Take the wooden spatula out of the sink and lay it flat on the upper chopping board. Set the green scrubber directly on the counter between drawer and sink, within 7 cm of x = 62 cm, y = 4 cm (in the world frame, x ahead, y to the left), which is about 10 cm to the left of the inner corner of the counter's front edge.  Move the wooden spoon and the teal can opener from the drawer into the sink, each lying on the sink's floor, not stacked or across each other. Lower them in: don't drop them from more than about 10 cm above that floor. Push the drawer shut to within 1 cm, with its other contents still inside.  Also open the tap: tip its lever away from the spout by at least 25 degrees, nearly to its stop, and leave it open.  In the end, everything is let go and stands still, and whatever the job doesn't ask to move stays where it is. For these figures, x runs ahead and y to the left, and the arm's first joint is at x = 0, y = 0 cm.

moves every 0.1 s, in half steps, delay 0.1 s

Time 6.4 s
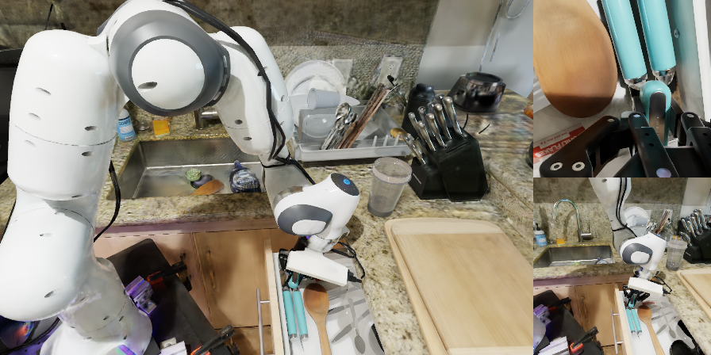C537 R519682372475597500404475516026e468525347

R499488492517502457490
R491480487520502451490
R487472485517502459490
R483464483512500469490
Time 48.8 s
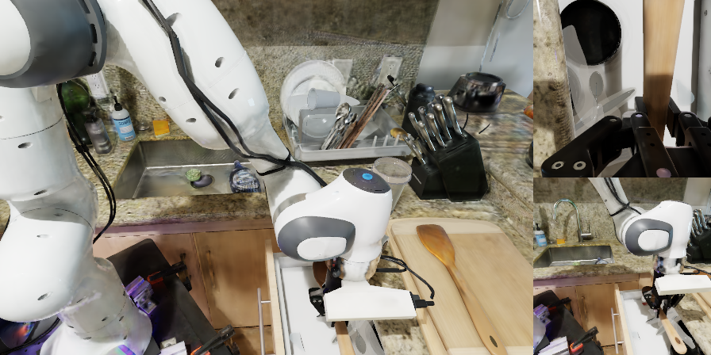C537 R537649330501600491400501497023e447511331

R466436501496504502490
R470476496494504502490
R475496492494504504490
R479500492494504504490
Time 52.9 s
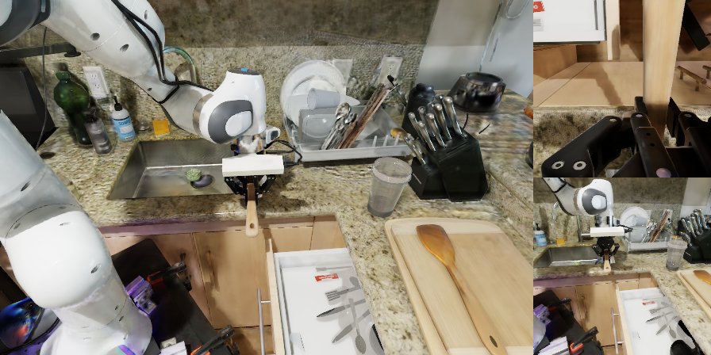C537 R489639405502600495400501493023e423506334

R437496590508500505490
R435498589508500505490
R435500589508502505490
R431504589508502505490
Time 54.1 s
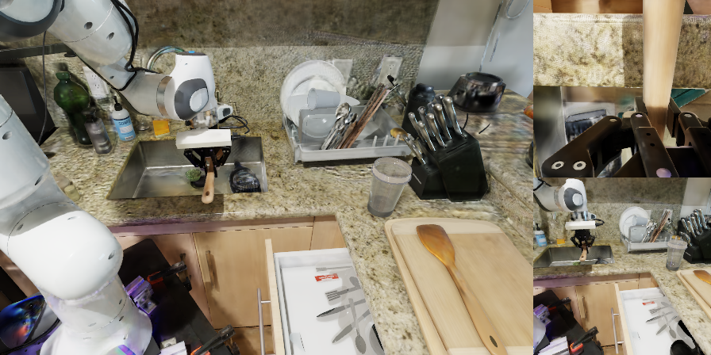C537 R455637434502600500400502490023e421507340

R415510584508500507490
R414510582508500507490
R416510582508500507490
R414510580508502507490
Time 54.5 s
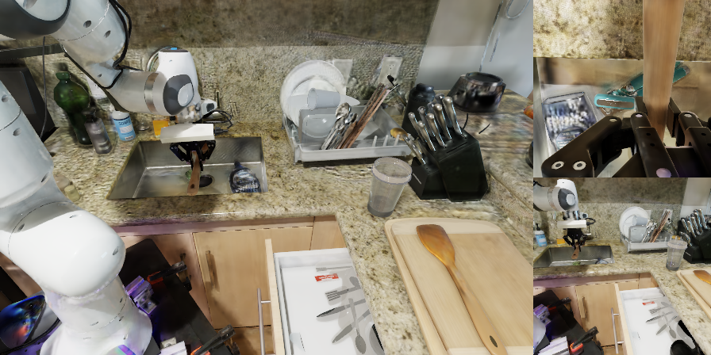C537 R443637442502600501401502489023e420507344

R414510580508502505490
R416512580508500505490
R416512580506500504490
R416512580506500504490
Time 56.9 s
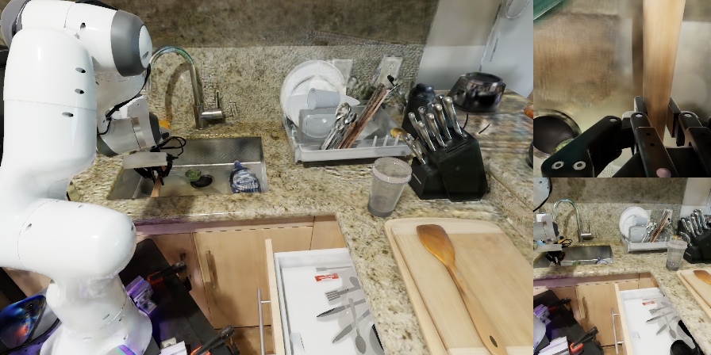C537 R399678471501600507401502487023e423532387

R490562523
R490552523
R490546521
R491544519
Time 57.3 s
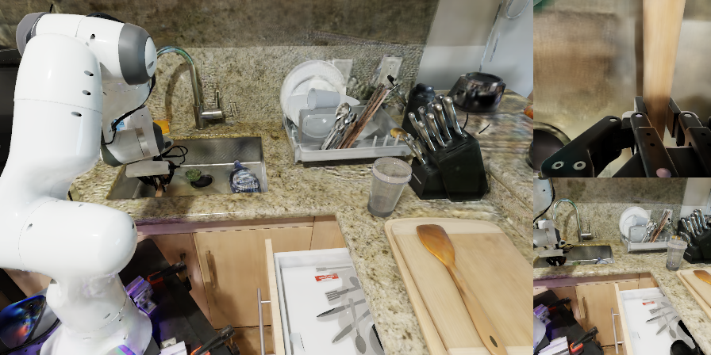C537 R399685471501600507401502487023e422536391

R491544519
R491542517
R491540517
R493534517
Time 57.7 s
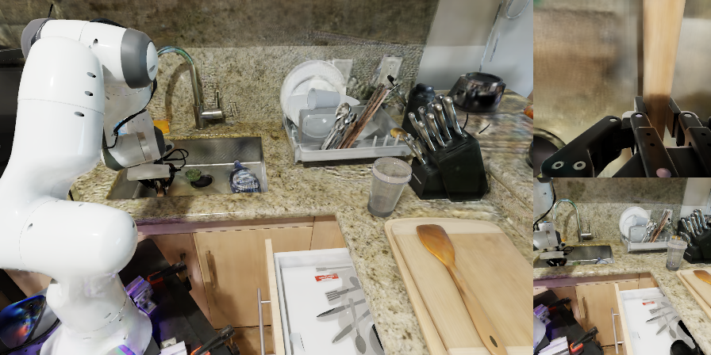C537 R399688472501600507401502487023e422539393

R493534517
R493534517
R493532516
R491528515504502504523
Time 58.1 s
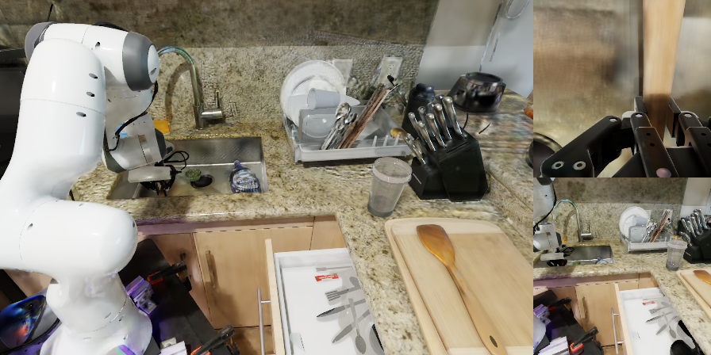C537 R399690472501600507401502487023e422540394

R491524515504502504523
R491520515504502504523
R493518514502502504515
R493520514502502504507
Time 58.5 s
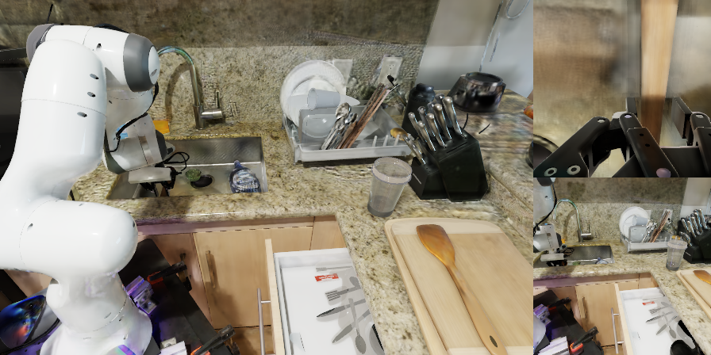C537 R398691472500600507401501487042e422541395

R493520510
R495516508
R498510504
hold
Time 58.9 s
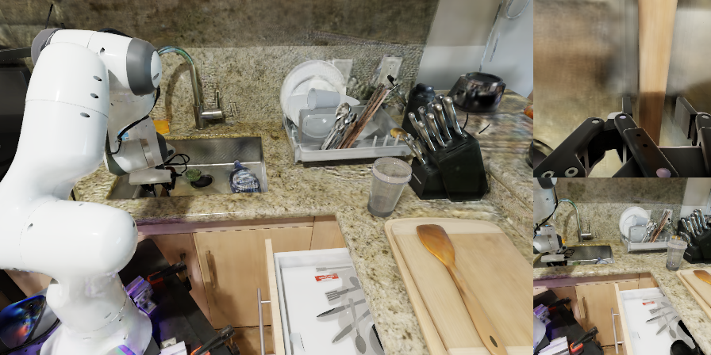C537 R397694474499600508401500488046e422543396

R500496502
R502494500
R502494498
R500496496
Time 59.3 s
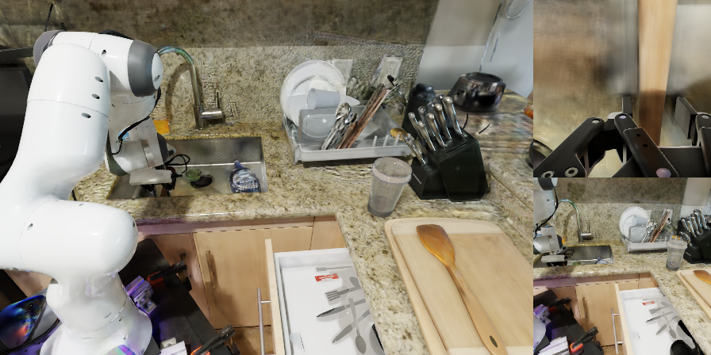C537 R398694474499600508401500488046e422544397

R500496494
R500496494
R500496494
R500496494
R500496494
R500496494
R500496494
R498496494
R498496494
R498496496
R500498496
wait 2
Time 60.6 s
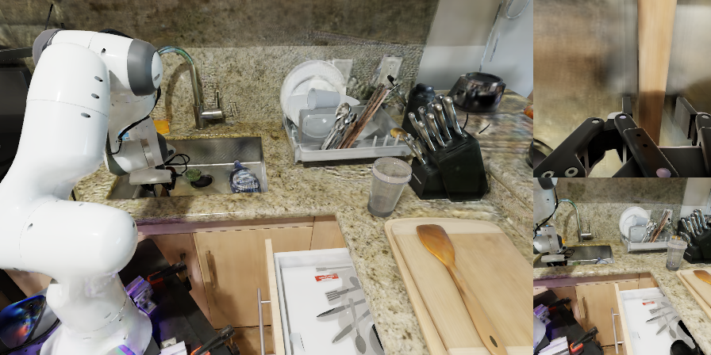C537 R397693474499600508401500488046e422543396

hold
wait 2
R500470502498500500505
R502440504498500498505
R524416530494500498515
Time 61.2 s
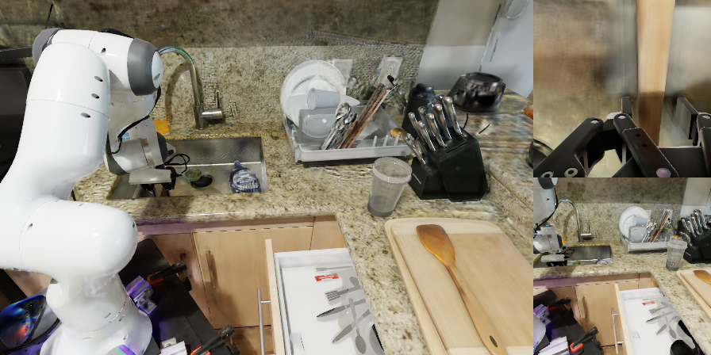C537 R397692474498600508401499489052e423541395

R548402554492500497511
R563430571492500497517
R570466585494498500508
R564500587494498500507
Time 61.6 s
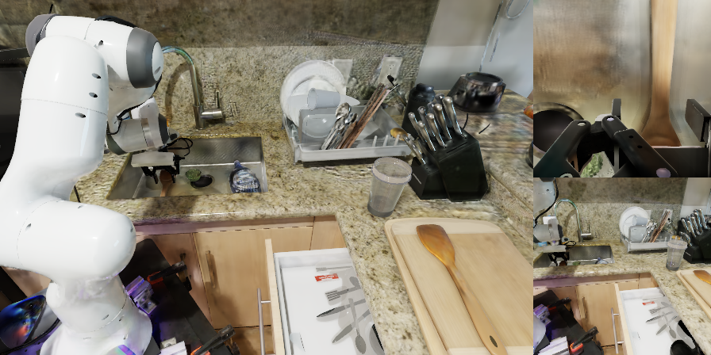C537 R405678481501600505400501492071e426538392

R556524588494498502508
R549534592494498502508
R543538590496496502506
R534534579
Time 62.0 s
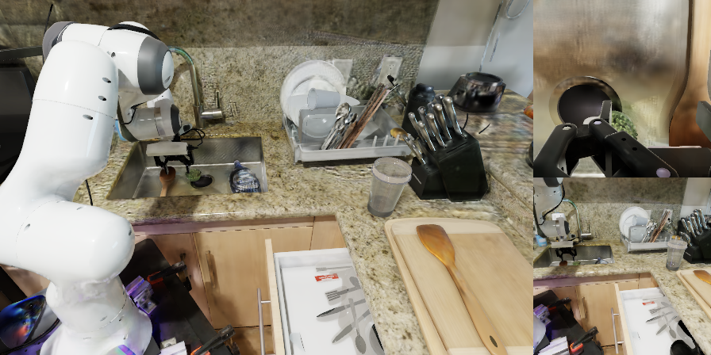C537 R413678489501600502400501492079e429542394

R531532571496496502505
R526528560496496502505
R524526556
R520524550
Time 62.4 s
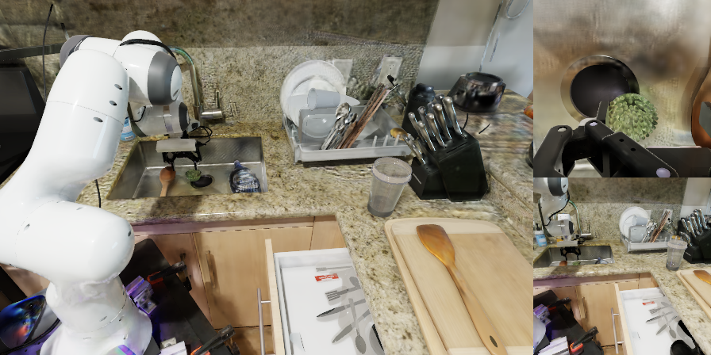C537 R418679497501600501400501492084e431548398

R519524544
R515524539
R512522533
R512520531
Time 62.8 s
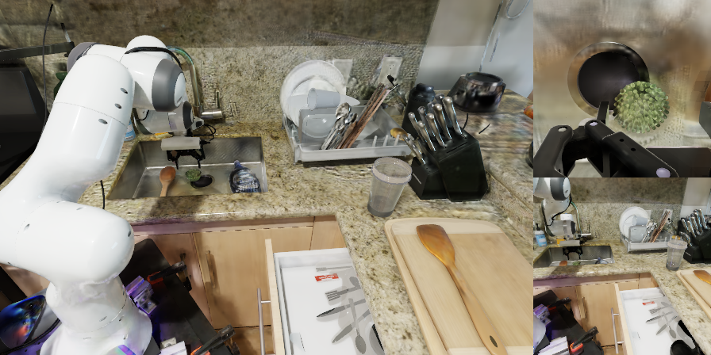C537 R420680501501600501400501492084e432552400

R512520529498498500500
R514520531
R512520527
R508520523
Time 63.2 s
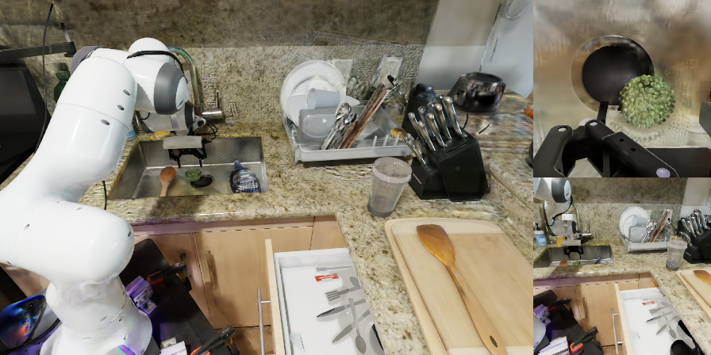C537 R422680503501600500400501493084e432554401

R505520518
R505520516
R505518514
R503518514
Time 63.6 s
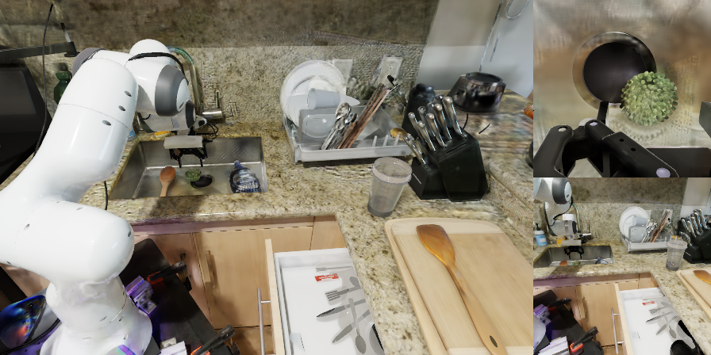C537 R422681504500600500400500493084e432555401

R503516514
R501512512
R501506508
R500500504
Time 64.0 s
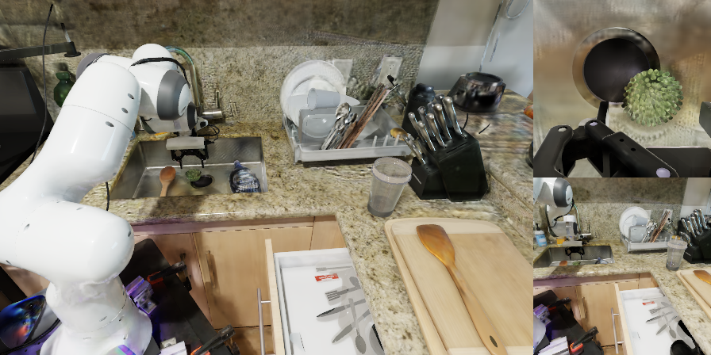C537 R422683505500600500400500492084e432557402

hold
R500496500
R500496498
R502498496
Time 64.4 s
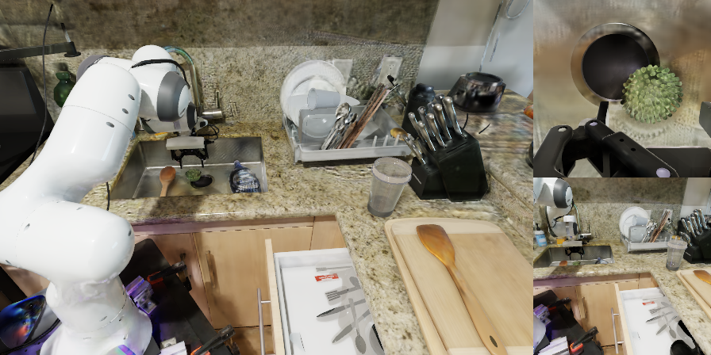C537 R422683506500600500400500491084e432558403

R502498496
R502498496
R502498496
R500498496
R500498496
R496518498
R492540499
R490560499
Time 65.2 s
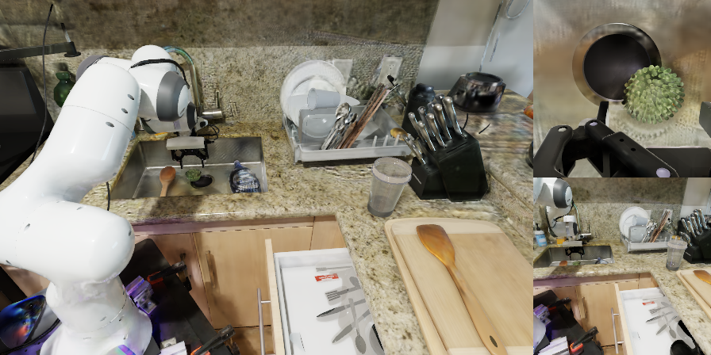C537 R422684505501600499400501491084e431559403

R490574501
R493564510
R497552518
R498534522506502500500
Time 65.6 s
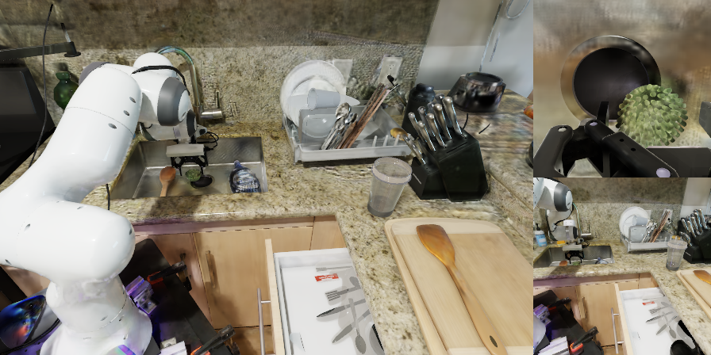C537 R421692503501600497400500491084e431562404

R500522524506502500500
R500514524506502500500
R498512522506500500500
R499512518
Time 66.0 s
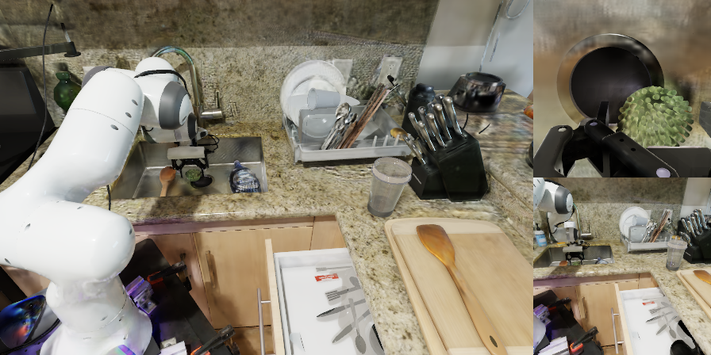C537 R421693503500600497400500491084e431564405

R497512516
R497512514506500500460
R499508512504500500460
R501504508502500500460
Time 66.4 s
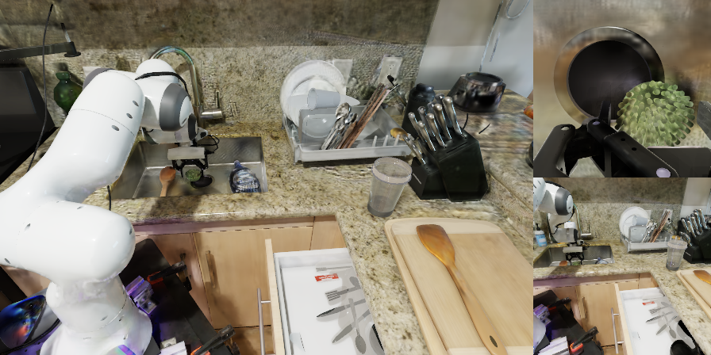C537 R421694505500600499400500491076e431565405

R502500504502500498460
R502498502500500498460
R500498498500500498460
R500498498500500498460
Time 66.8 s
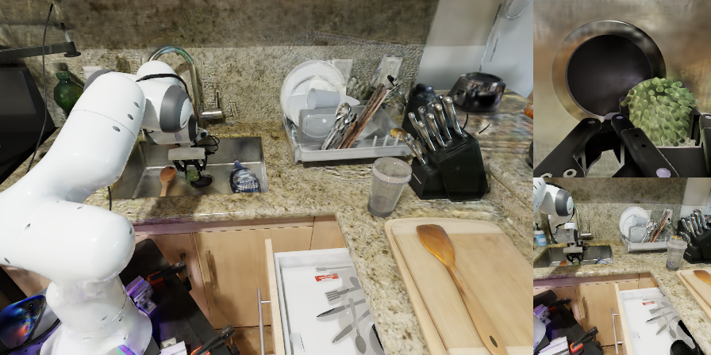C537 R421695506500600500400500491050e431566406

R502498496500500500460
R502500496500500500460
R500500496
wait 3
R500470496
R500440496
R502392494
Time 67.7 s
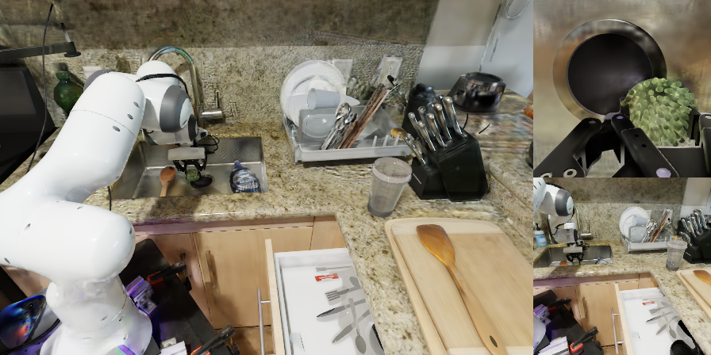C537 R421694507500600500400500491050e431564405

R507354488
R518332471
R527324458492502499490
R538336447492500501490
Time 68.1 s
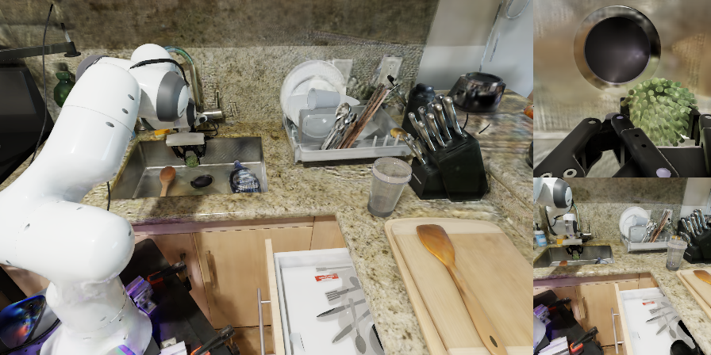C537 R423677510501600503400501491050e432556402

R543352439492500503490
R549366432492498505490
R556374428492498505490
R537410439493496508490
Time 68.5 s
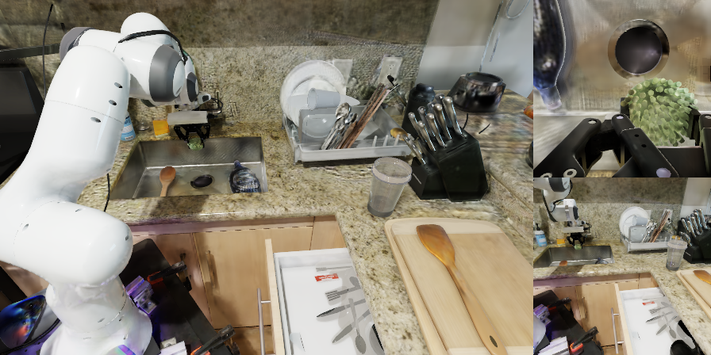C537 R431655506503600503400503493050e434543395

R514444449493496508490
R493474459493494508490
R482492469493494508490
R482496475493494508490
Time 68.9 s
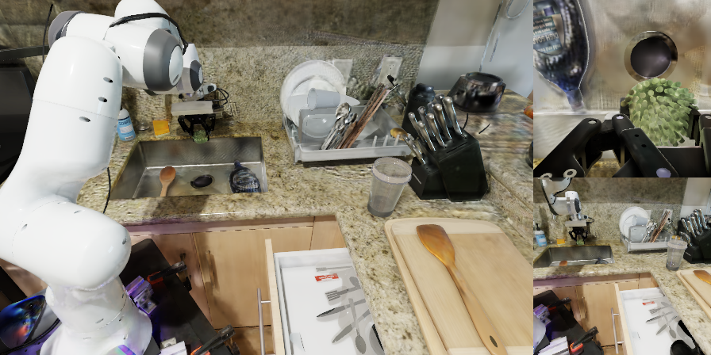C537 R436647502503600502400503494050e435536389

R486492479493496508490
R491490481496496506490
R497488488
R501490492
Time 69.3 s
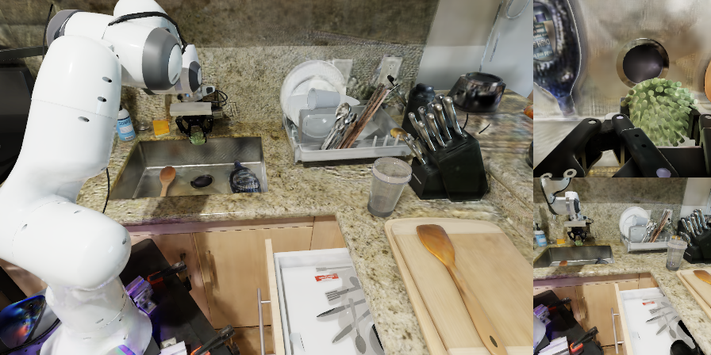C537 R434647500500600500400500492050e435536389

R502496496
hold
hold
R500504502
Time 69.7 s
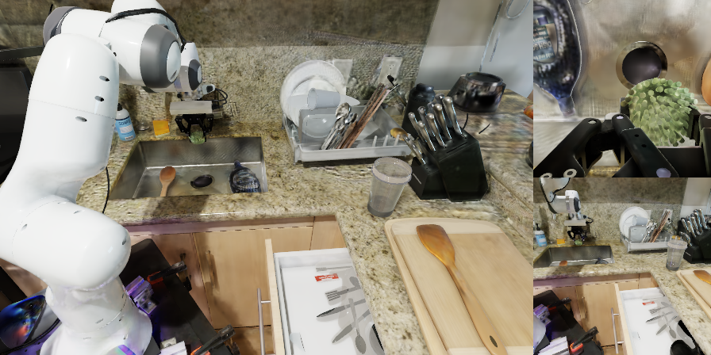C537 R434646499500600500400500491050e435535388

R500502504
R500502504
R500502504
R500502504
R500502504
R500502504
R525502488
R550502472500504500490
R565500459
R576496450
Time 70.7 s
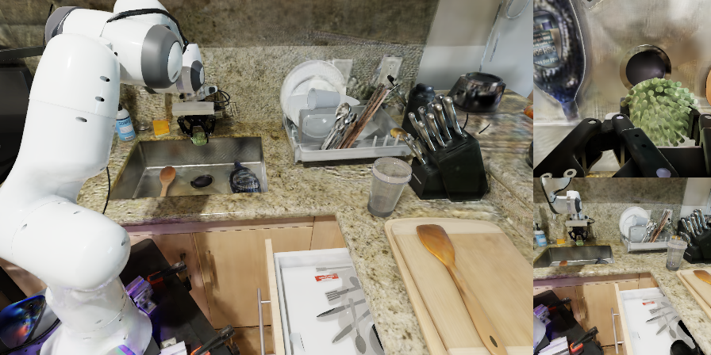C537 R438646497500600498400500492050e436534387

R576492444504502500490
R573490441504502498490
R573490439504504498490
R573492439
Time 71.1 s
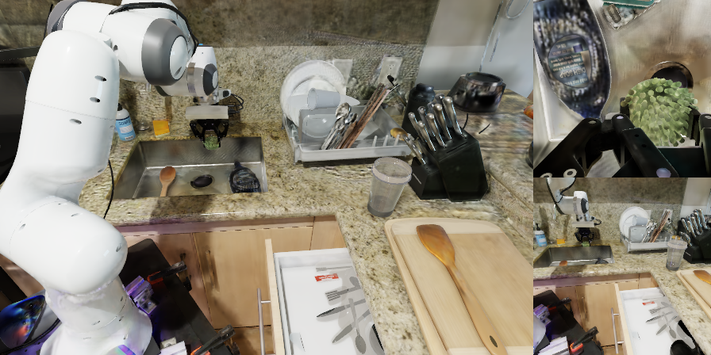C537 R451647489500600498400499495050e441530382

R575492439
R577492440504502498490
R579492440504504498490
R579492442
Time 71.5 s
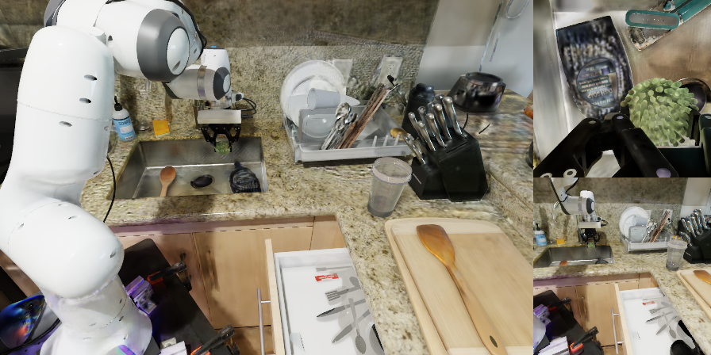C537 R463646481499600498400499496050e443527377

R579492442
R579492442504504498490
R576492444
R578492444
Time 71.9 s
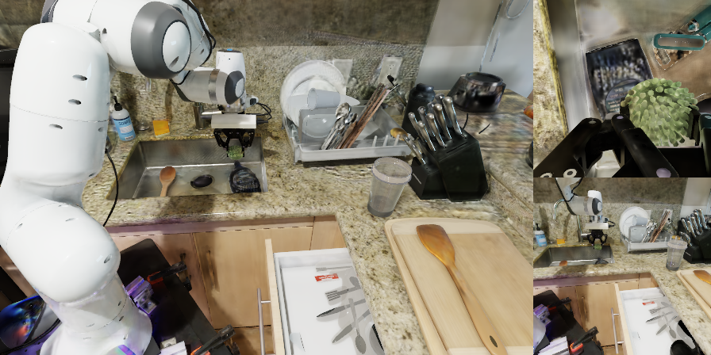C537 R475646472499600498400499499050e446524372

R578490444504502496490
R576490446504504496490
R578490446504504498490
R578492446
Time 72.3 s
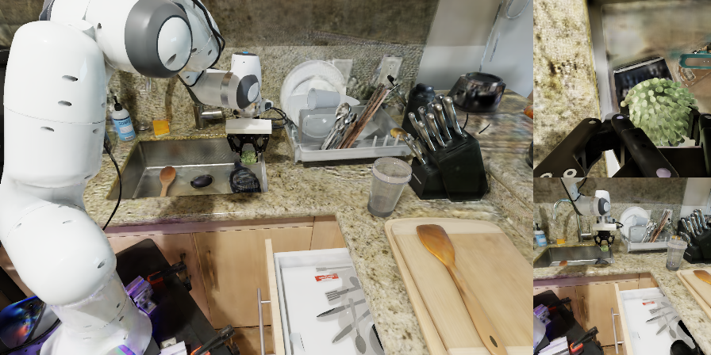C537 R487646464499600498400499501050e448523369

R578492448504502498490
R580492446504504496490
R578492448504504496490
R578492448504504496490
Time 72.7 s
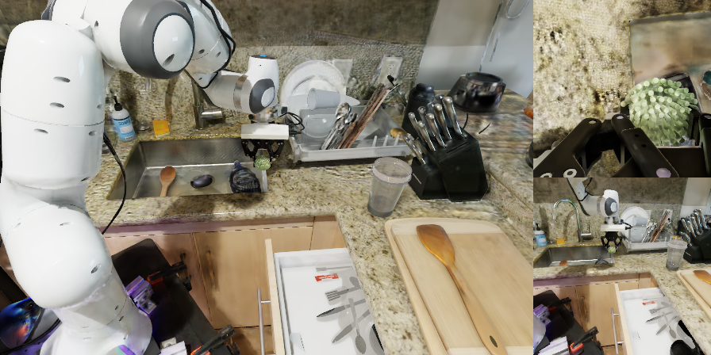C537 R499646456499600498400499503050e450522365

R578492448504502496490
R580492448504502498490
R578492450
R580492450504504498490
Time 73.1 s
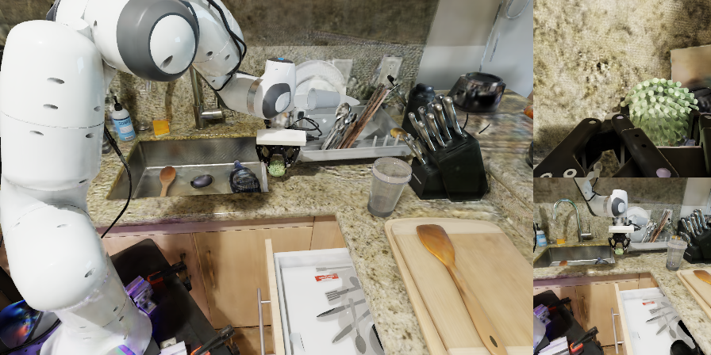C537 R511646447499600498400499504050e453522362

R582492450504504496490
R582492454504504496490
R577500462504502496490
R569508469
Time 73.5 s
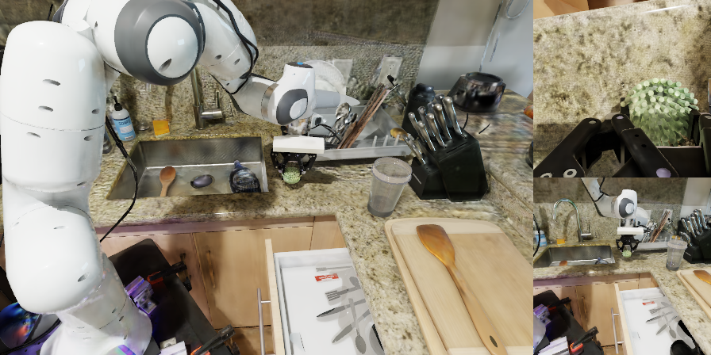C537 R522646438499600498400499507050e455522360

R560514480504502496490
R542514495
R530522504
R523528512
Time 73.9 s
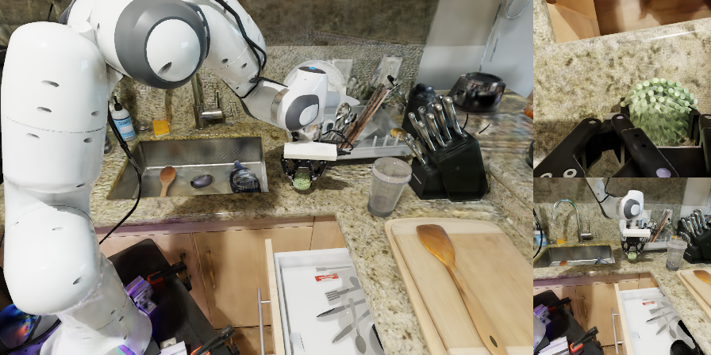C537 R528647433499600498400499508050e457522359

R521530514
R521530512
R523526510
R523524510
